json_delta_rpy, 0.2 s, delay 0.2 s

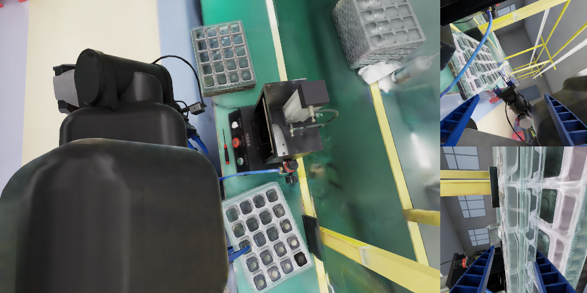R 199 -211 107, 93 24 -27, -26 -7 -96, 51. L 85 137 209, 52 -85 11, -32 -8 94, 102. Camera 142 3 923, 2 19 -98, 99 -12 0

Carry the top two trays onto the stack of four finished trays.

{"right": {"position": {"x": -4.8, "y": -1.1, "z": -1.2}, "grip": 0.49}, "left": {"grip": 1.00}}
